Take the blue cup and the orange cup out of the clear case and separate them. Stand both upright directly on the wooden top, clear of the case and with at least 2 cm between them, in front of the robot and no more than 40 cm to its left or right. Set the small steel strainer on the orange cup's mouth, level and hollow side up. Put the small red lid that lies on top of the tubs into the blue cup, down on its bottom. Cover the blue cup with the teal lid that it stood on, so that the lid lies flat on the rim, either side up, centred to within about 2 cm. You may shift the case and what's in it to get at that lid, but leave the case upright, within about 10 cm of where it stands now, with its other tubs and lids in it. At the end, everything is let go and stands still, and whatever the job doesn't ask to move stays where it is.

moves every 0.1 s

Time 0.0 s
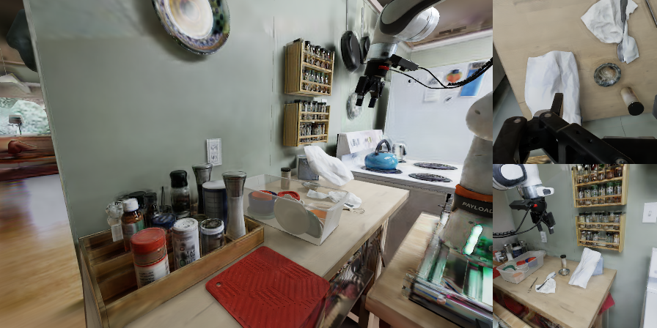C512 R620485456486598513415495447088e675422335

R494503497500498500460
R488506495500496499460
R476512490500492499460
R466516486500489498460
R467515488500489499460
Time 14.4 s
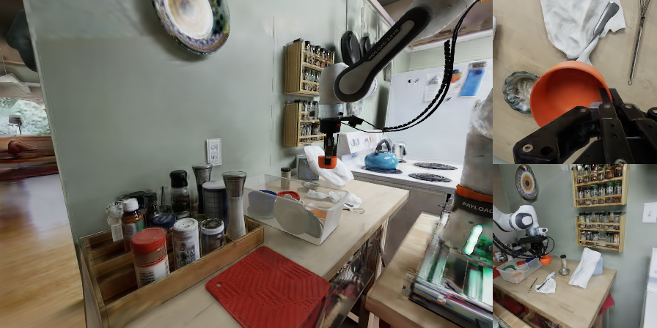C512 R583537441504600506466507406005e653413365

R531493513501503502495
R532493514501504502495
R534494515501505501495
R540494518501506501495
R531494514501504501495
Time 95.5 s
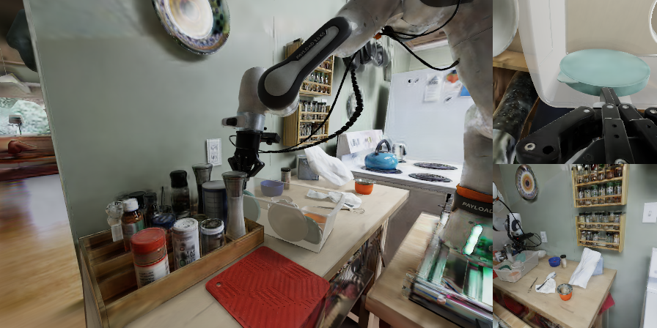C512 R498547395487598485580501440000e609427383

R507479502483501510500
R508483501485517504530
R508486498487533496530
R507488493487549489527
R506488490486559484518
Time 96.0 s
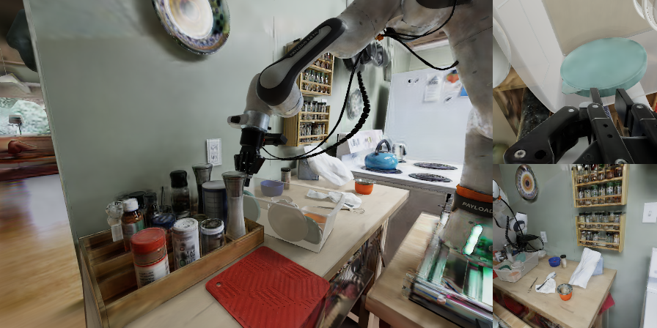C512 R498545397480594474553487416026e611426386

R505488491485565482508
R505487492484568481500
R506487493485565482500
R506486494485561483500
R506486493488549486500
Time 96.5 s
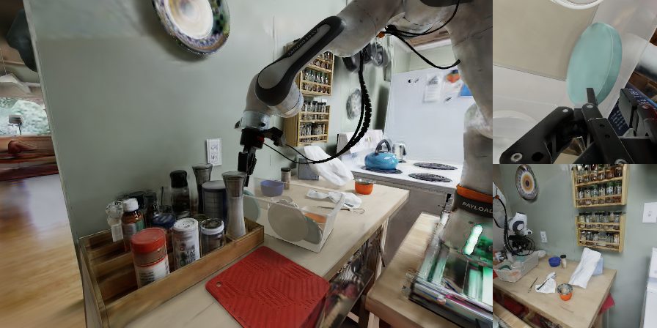C512 R498545397479594474469469410029e610426383

R506486493489539488500
R506487492492524493500
R506487492494513496500
R506486492496506498500
R507486492497502499500
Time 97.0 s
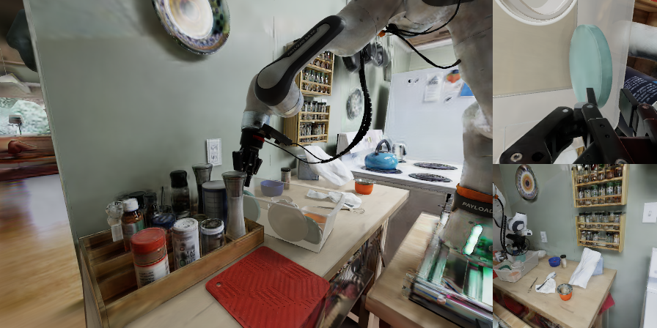C512 R498545397479595475444467424029e610426382

R506486492497501499500
R507487492497500499500
R507489492497500499500
R507492495
R505496497
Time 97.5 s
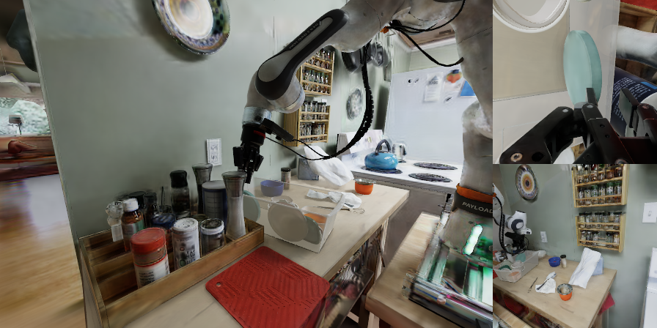C512 R499542395479594473443466425029e612425381

R503500499
R501502500
R500503500
R499502500
R498501501
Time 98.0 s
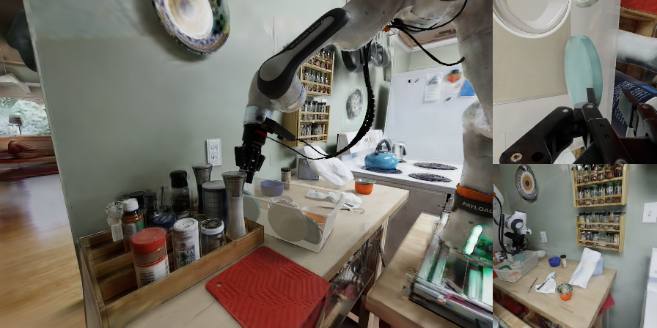C512 R500542395480594472443466425029e613424381

R498501501
R498501501
R498501501
R498501501
R498501501
R498501500
R498501500
R498501500
R498501500
R498501500
R498501500
R497506500
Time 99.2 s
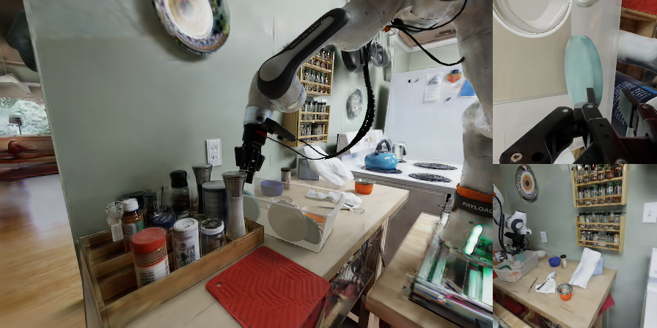C512 R500542395480594472443466425029e612424381

R496511499
R495515498501499500500
R494516498
R493515498
R494511500
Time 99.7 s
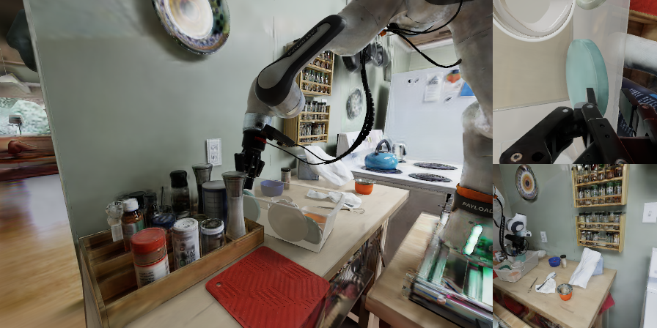C512 R500547394481594472444466425029e610426382

R495509501
R495509502
R496506502
R496507503
R497507503
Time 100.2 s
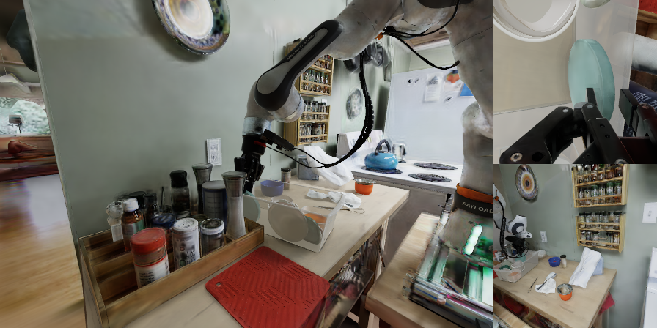C512 R500550394481594472444466425029e609427382

R497505503
R497503502
R497502502
R497502502
R498502501
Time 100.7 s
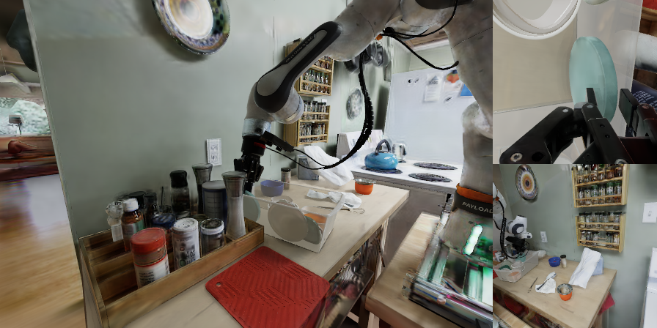C512 R499551395480594472444466425029e608427383

R499502501
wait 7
R502502502
R503502504
R504502505
R506503507
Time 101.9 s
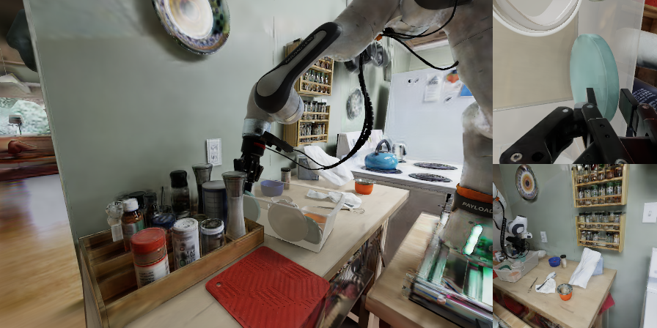C512 R499551395480594473444466424029e608427383

R507503509
R507502508
R506498506
R505495503
R504494502
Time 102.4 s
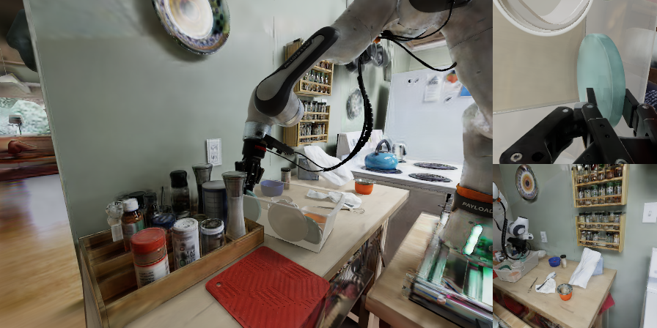C512 R500553397480594473444466424029e607428384

R504494502
R504494502500500500470
R504494501500500500470
R504494501500500500474
R504494500500500500483
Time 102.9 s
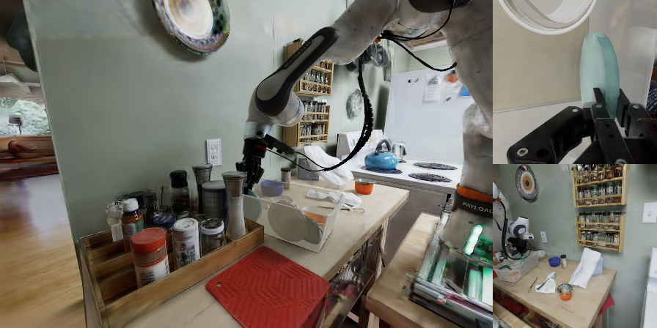C512 R500553398480594473444466424016e608428384

R503494498500500500484
R501495496500500500484
R501497495499500500485
R500499495
R499500495
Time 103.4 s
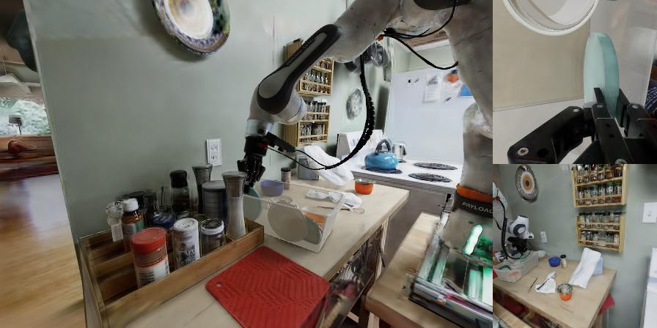C512 R501551398480594474444467424015e610427383

R499500495
R499501495
R499501495
R499501495
R499501495
R499501495
R499501495
R499501495
R499501495
R499501495
R500493496
R500485497
R502466500
R504449504
R507437509498504503490
R508431514497508507490
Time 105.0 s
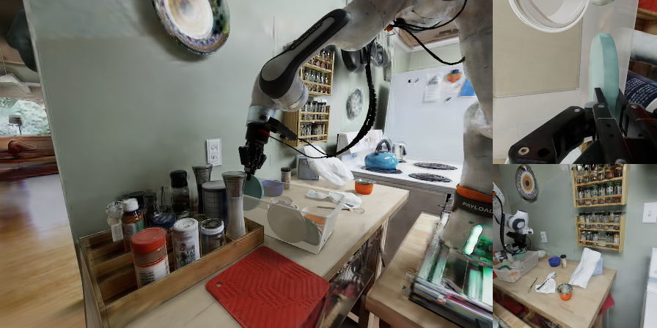C512 R502538399477593472444464425013e616423381

R513437521495514511490
R521446529494517513490
R528462538494518514490
R530474545495519515490
R524488537498514511490
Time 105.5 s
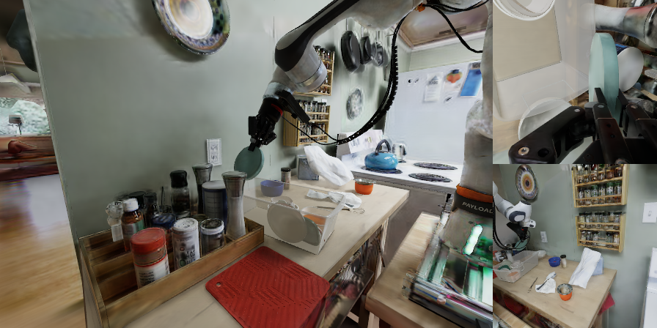C512 R507519407456585470439447441013e630416375

R524498540499514511490
R522504543499515511490
R520506542499514510490
R522508547499514511490
R523507550499515512490
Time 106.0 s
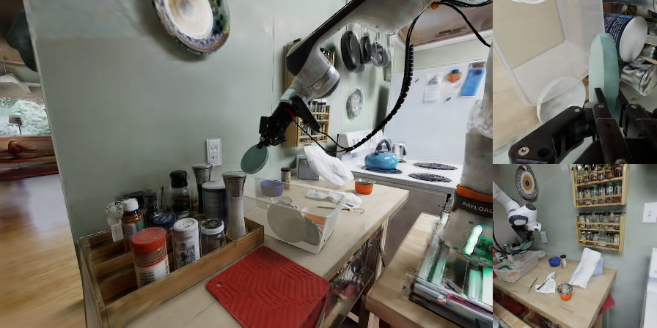C512 R513519419440575474438435455013e635415373

R521506546499514510490
R523507548499514510490
R523508550499515511490
R521507545499514510490
R523512546499515510490
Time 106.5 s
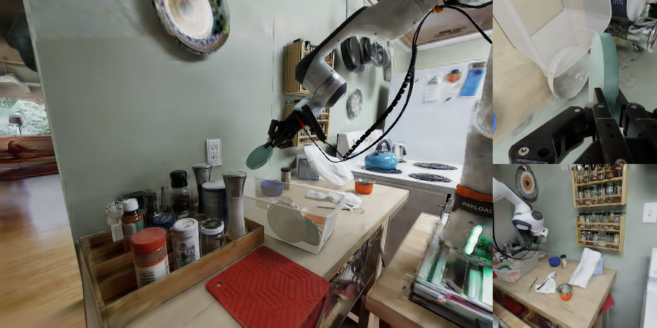C512 R520521432425564483443424469013e636415375

R523516547498516511490
R520516541498513509490
R520522542497513510490
R520526542496514511490
R517525537497512509490
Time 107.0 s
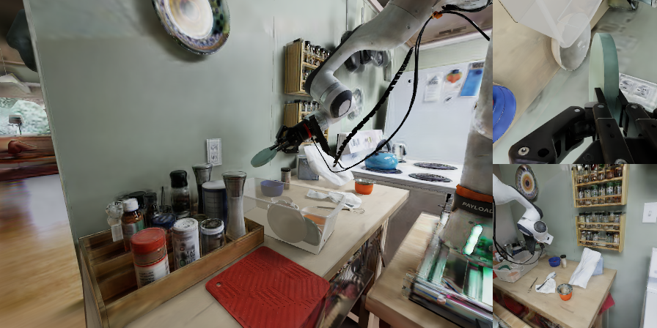C512 R526525444414551495450415483013e636416379

R518531538497512510490
R518534538496513511490
R517532534497512510490
R519537535497513509490
R518537533497513509490
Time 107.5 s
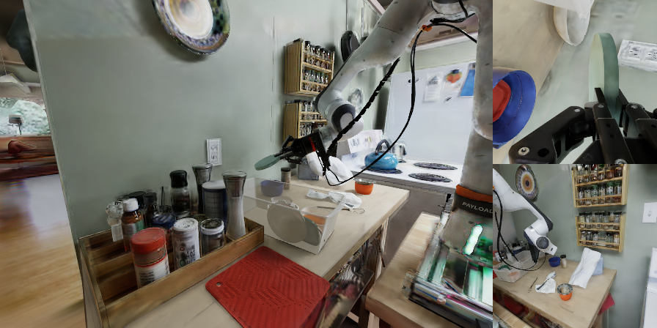C512 R531534454408538507462408494013e632418387

R517536531497512509490
R514530525498508506490
R513527523498507505490
R512524521498507504490
R511522520498507504490
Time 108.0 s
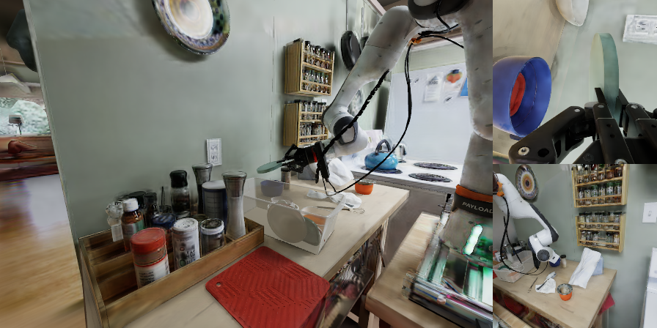C512 R535541460406529515471404501013e628422395

R511521518499506503490
R511520517499505502490
R511519516499505502490
R510518515499504502490
R510518515500504502490
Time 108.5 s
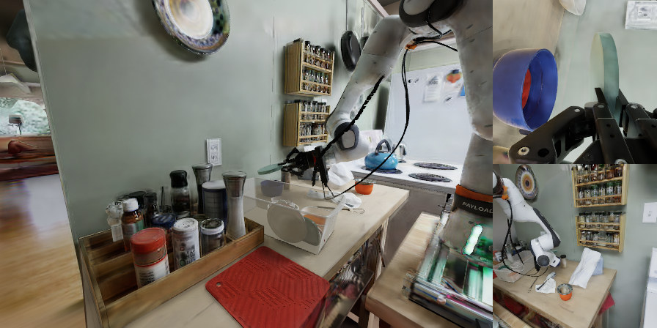C512 R536544462405525520475403505013e627424398

R510519515500504501490
R509517513500503500490
R508515511
R507512510
R507511510
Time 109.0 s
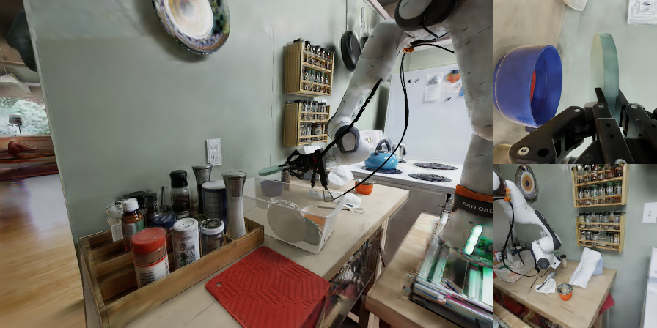C512 R537546463405524521477403506013e626425400

R507510510
R505509509
R503507507
R500505504
R499502501
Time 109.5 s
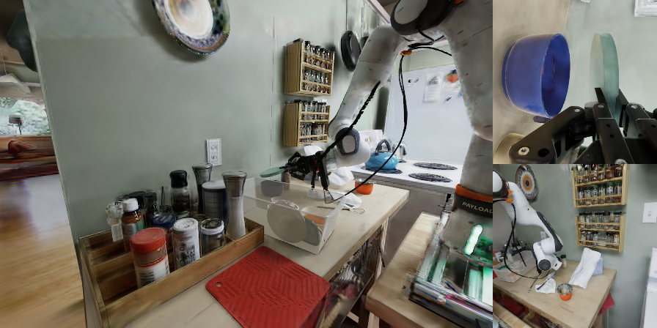C512 R539549466406525523476403506013e625427402

hold
R499499498
R500498498
R500498498
R500498498
R500498498
R500498498
R500498498
R500498498
R500498498
R500498498
R500498498
R500499498
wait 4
R498506500
R495511502
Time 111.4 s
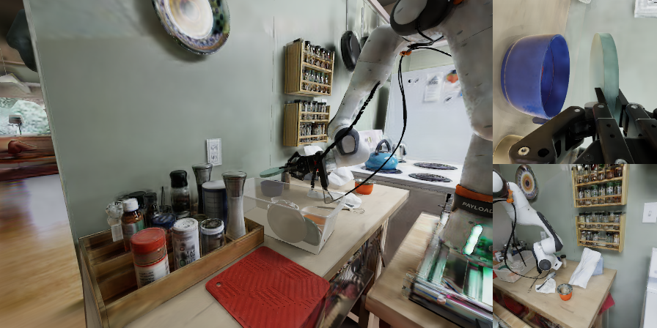C512 R538549466406525522476403505013e625427402

R495512503
R495516504
R494519506
R494520507
R493517508
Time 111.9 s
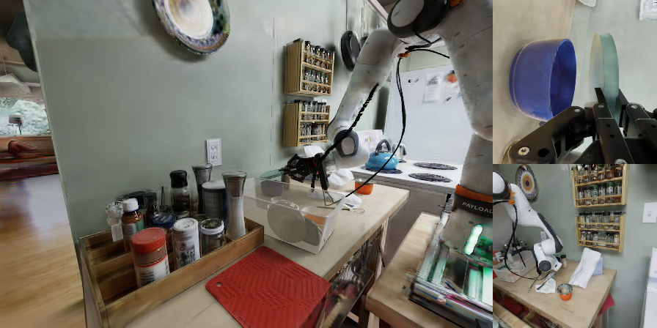C512 R538552465406525521475403506013e624428404

R494517508
R494516508
R494517508
R495515508
R495512509
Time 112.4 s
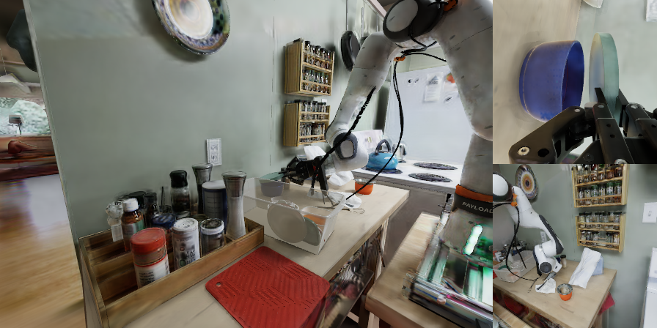C512 R537555465406526521475403506013e622430406

R495510509
R496508509
R496508509
R496509508501502501514
R497510507501502501513
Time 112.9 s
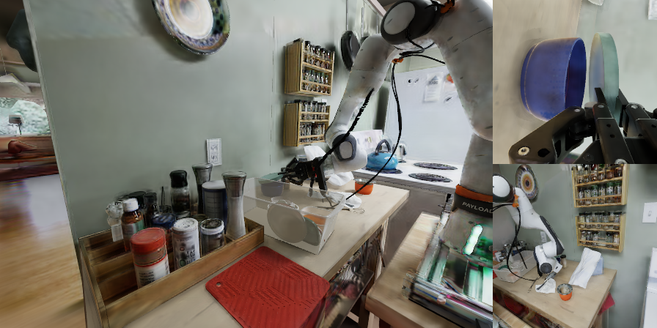C512 R537556466406525522476403506017e621431407

R497508505500502501513
R498506504500501501505
R498503503
R499502503
R499502503
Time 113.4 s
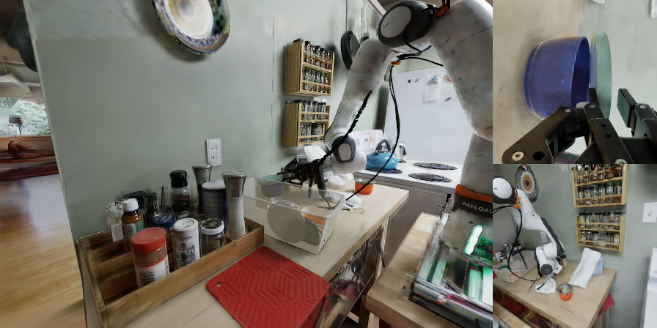C512 R536557466406524522476403506026e620432408

R500502503
R500501502
hold
hold
R507500499
R513500497
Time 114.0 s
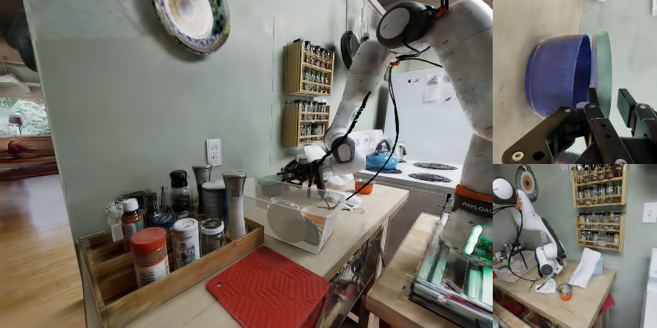C512 R536558467406524523477403506026e620433408

R521499495
R527499493
R529495491500500498500
R529490489499499497500
R527478487498498491500
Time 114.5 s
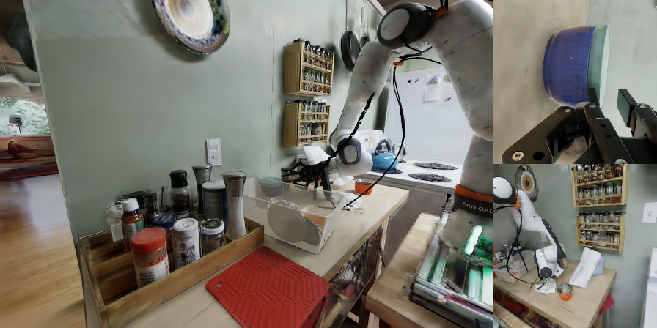C512 R543559467406526524475403506026e623431408

R526467487497498486500
R526456487494499479540
R525447486493499476540
R521441485493500474540
R519440485493500473540
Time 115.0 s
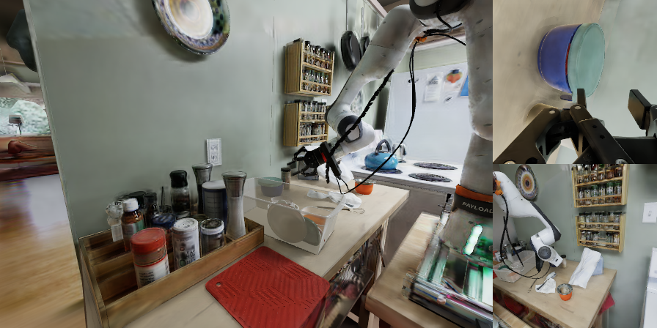C512 R550547466415550519452413511052e631420392

R517445486494501475540
R516452490495502477531
R514465493497503483522
R514477494498503488513
R513488495499503492500
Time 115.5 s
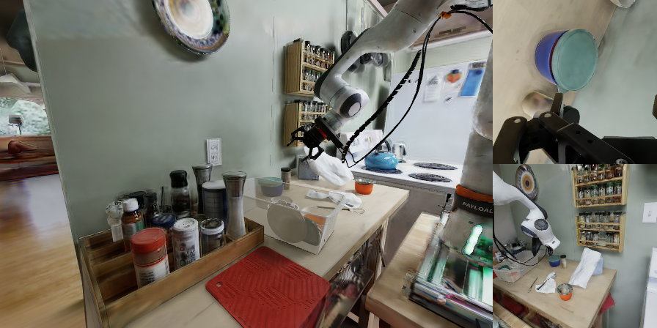C512 R551532464428568515434427515088e639415378

R513495496500503495500
R512497497500502496500
R510497497501502497500
R509496498501502497500
R509495499501502497500
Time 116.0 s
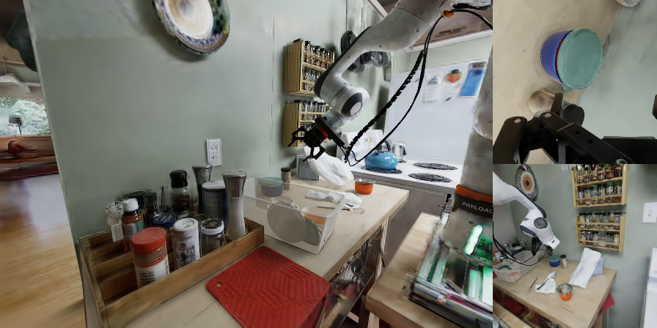C512 R553532463430570516432429516088e640414377

R507495498
R504495497
R502497497
R501499498
hold
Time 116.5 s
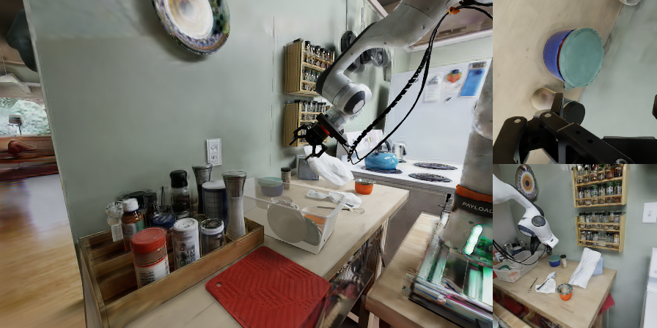C512 R554531462431571517431429517088e642414375

R500502501
R500502502
R499502502
R499502502
R499502502
R499502502
R499502502
R499501502
R499501502
R499501502
R499501502
R499500502
R499500502
R499499502
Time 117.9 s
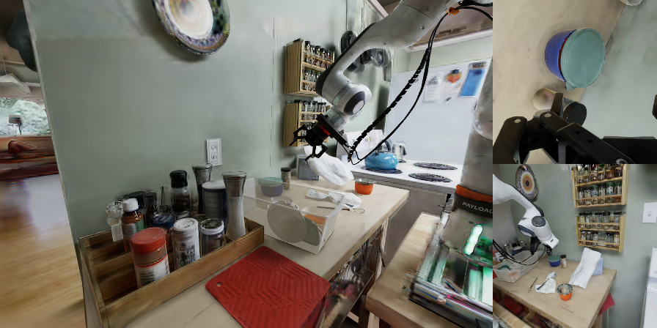C512 R554531462432571517431430517088e642414375

hold
hold
hold
hold
hold
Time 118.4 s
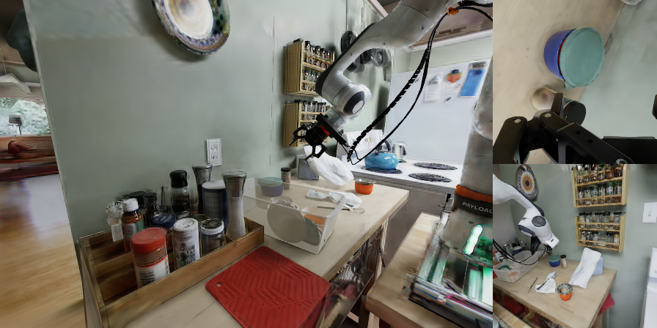C512 R554531463432571517431430517088e641414376

hold
hold
hold
hold
hold
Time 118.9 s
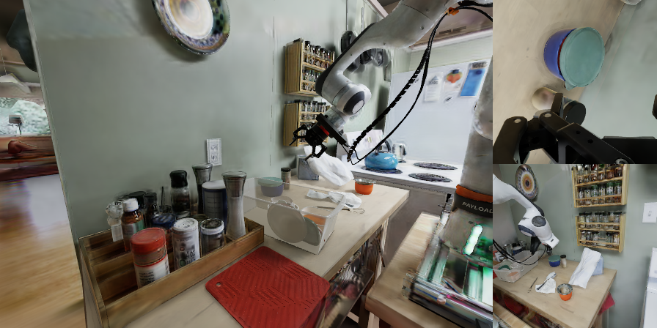C512 R554531463432571517431430517088e641414376

hold
hold
hold
hold
hold
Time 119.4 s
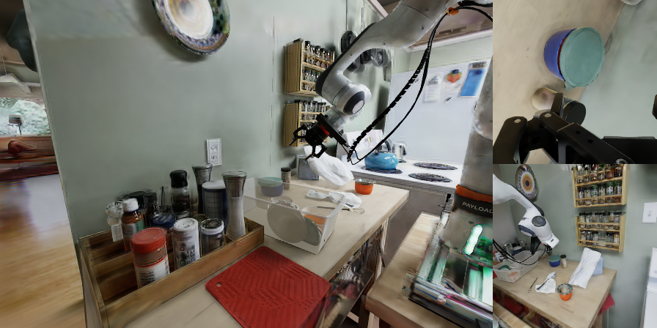C512 R554531463432571517431430517088e641414376

done
